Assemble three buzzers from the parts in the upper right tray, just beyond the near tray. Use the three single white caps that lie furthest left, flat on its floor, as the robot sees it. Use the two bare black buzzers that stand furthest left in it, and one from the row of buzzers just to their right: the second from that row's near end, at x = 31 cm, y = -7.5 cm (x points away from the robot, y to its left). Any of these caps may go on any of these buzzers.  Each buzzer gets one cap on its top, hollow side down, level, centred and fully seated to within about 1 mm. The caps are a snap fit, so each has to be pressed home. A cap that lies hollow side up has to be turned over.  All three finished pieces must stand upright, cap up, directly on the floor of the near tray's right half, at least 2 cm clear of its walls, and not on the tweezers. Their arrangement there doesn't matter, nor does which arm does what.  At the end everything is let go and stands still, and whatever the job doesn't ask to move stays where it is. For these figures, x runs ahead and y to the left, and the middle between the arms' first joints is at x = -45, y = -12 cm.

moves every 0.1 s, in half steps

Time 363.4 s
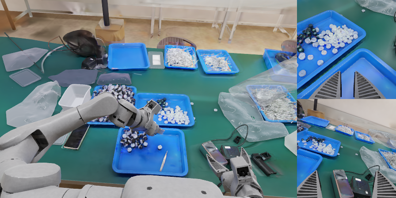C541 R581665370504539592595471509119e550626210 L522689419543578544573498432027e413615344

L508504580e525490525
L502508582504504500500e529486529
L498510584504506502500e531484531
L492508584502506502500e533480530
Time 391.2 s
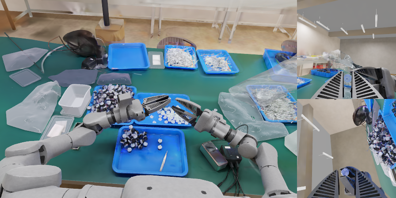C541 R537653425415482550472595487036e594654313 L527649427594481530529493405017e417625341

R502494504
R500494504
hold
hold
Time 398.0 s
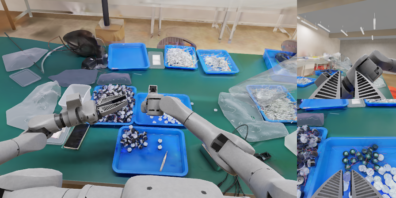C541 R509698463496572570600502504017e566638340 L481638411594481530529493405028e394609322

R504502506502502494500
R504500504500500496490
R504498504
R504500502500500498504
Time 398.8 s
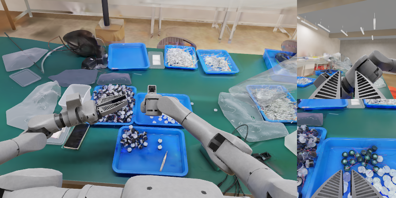C541 R510698464498572570600500503017e564638339 L481638411594481530529493405028e394609322

R502500500500500500504
hold
hold
R498498500500500500490
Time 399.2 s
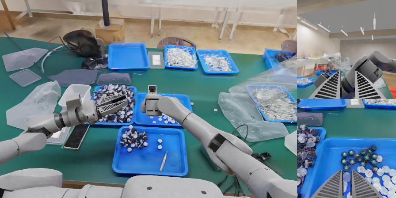C541 R510698464498571570600500503017e564638339 L481638411594481530529493405028e394609322

hold
R500500500500500500504
hold
R502500500500500500490
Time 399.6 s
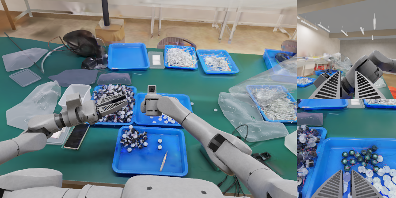C541 R510698464498571570600500503017e564638339 L481638411594481530529493405028e394609322

hold
R500500500500500500504
hold
hold
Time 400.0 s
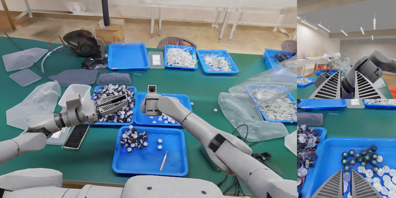C541 R510697464498571570600500503017e564638339 L481638411594481530529493405028e394609322

R500502508500500500490
R501502516
R499498522502502500504
R497496522
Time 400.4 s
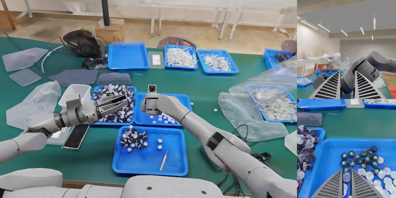C541 R510699466498572570600500503017e562637340 L481638411594481530529493405028e394609322

R497496520
R499494522500500500490
R499494524
R497494524502500500504
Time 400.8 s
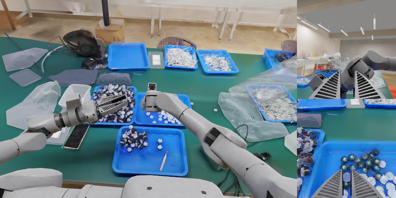C541 R510699470498572569600501503017e559634342 L481638411594481530529493405028e394609322

R497498520e476490503
R499502518
R496516506498498500490
R498516506
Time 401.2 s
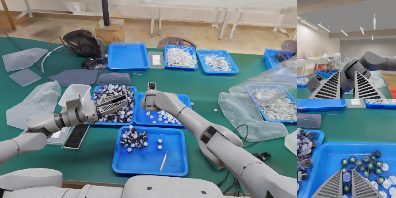C541 R510701473497572569600501503017e555632342 L481638411594481530529493405028e394609322

R500512506502500500504
R498512504
R500516500
R500516500500500498490
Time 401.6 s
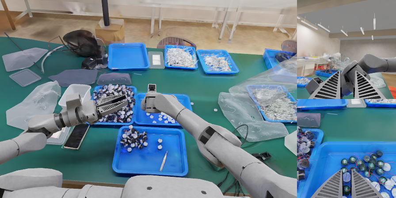C541 R510703473497571570600501503017e554632342 L481638411594481530529493405028e394609322

R500514500e486500497
R498508500500500500504
R498512494
R498514494
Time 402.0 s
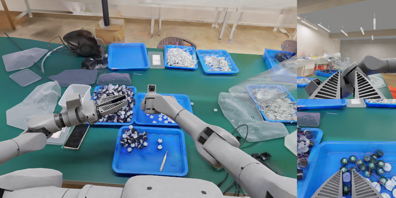C541 R510704474498571571600500503017e553632342 L481638411594481530529493405028e394609322

R498516492498500500490
R500520490
R499522488498500500504
R500500500500500500500
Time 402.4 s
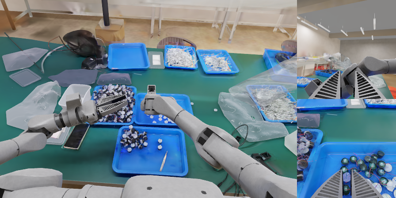C541 R509704474498570571600501503017e553633341 L481638411594481530529493405028e394609322

hold
R500500498500500500490
hold
R500494498500500500504
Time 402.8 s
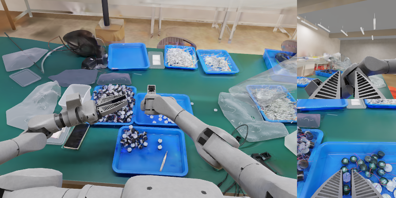C541 R509704474498570572600500503017e553633341 L481638411594481530529493405028e394609322

R502488498
R502472492
R503460488498502500490
R508456466
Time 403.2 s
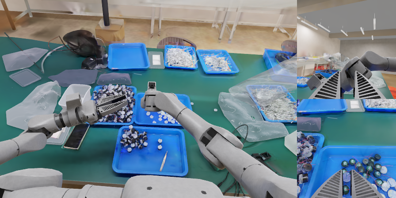C541 R510697472498570571600500502017e556634341 L481638411594481530529493405028e394609322

R513456445500500500504
R515462435
R515464435e490554448
R508482462498498500490e470538457
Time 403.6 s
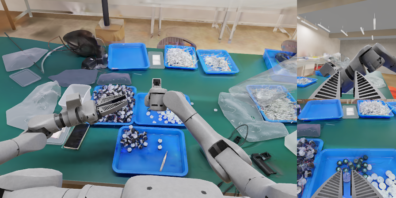C541 R514686463499569572600500502017e561642336 L481638411594481530529493405028e394609322

R484522467494496500490
R492508490498498500504
hold
R498498500502500500490
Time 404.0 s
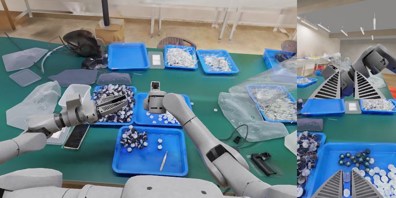C541 R513688460498570571600500503017e559644333 L481638411594481530529493405028e394609322

hold
R498500500500500500504
hold
hold
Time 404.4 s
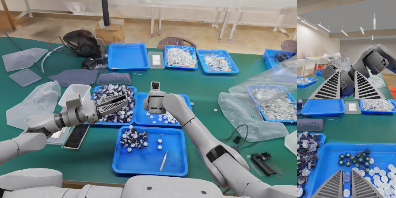C541 R513688460498570571600500503017e559644333 L481638411594481530529493405028e394609322

R498498500500500500490
hold
R500500500500500500504
hold
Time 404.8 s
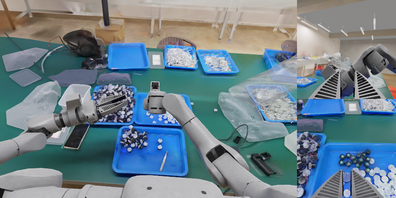C541 R513688460498570571600500503017e559644333 L481638411594481530529493405028e394609322

hold
R506500502500500500490e508502500
R520498503504498502490e528508497
R540494502508496502504e556518489
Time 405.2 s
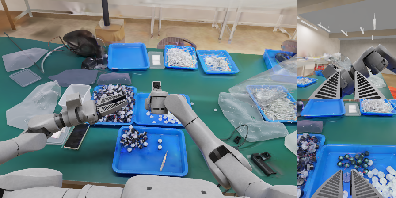C541 R515687461497569573600501504017e564645333 L481638411594481530529493405028e394609322

R554498493508494502500e581522482
R563502481508490500490e601522475
R567504467508486498490e618518464
R561512445506482498504e630510452
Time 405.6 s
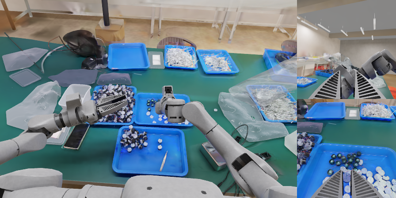C541 R525687456490564576599500513017e583648327 L481638411594481530529493405028e394609322

R554518421504478498500e633500442
R543526400500476496500e631488434
R532536382494474494490e623474434
R526536375492474494490e609464435
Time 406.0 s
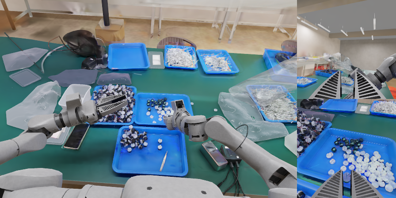C541 R531691438479565573596499529017e606646317 L481638411594481530529493405028e394609322

R520536375490478496504e593460438
R512536381488482497500e573460444
R510526405490486498500e554466457
R505516442494490500490e531478473
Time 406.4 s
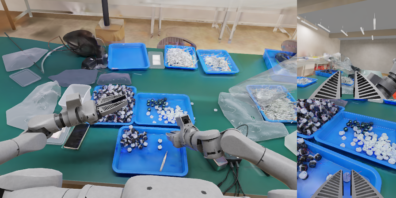C541 R534697414470571564591500542017e621638307 L481638411594481530529493405028e394609322

R503510474e511492487
R500504490498500500504
R498498496
R496498498
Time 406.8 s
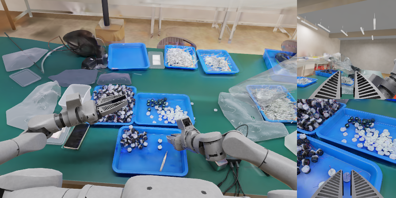C541 R534698412470571563590501543017e623637305 L481638411594481530529493405028e394609322

R496498498500498500490
hold
R500498500500500500504
hold
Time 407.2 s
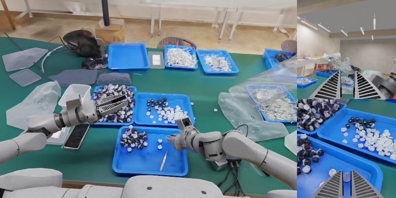C541 R534698412469571563590501543017e623637305 L481638411594481530529493405028e394609322

hold
R500500498500500500490
R500506498
R500510500500500500504
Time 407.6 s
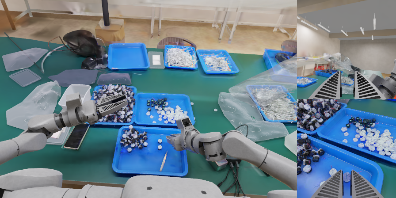C541 R534698412469571563590500543017e623637305 L481638411594481530529493405028e394609322

R500510502
R500514500
R500514500500500500490
R500514500
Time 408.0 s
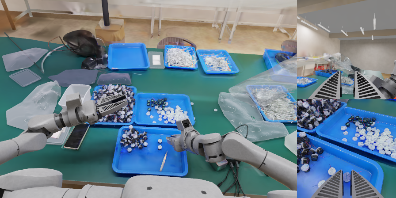C541 R534700412470571563590500544017e622638305 L481638411594481530529493405028e394609322

R498514500500500500504
R498514500
R498512500
R498514500500500500490
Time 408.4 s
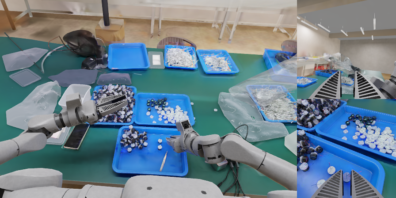C541 R534702412470571563590500544017e622638304 L481638411594481530529493405028e394609322

R498514498
R498514498500500502504
R500512500
R502510500
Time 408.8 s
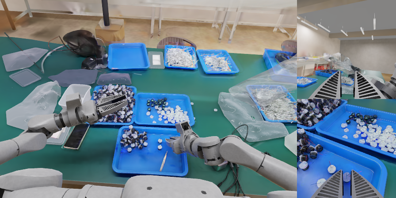C541 R534703412469571563590500544017e622639303 L481638411594481530529493405028e394609322

R502508500500500500490
R500508500
R500510500500500500504
R500508500
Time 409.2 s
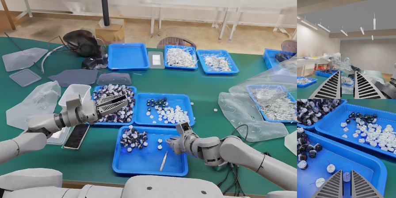C541 R534704412469571563590500544017e622639303 L481638411594481530529493405028e394609322

R500508498
R500510498498500500490
R500510498
R500500500500500500504
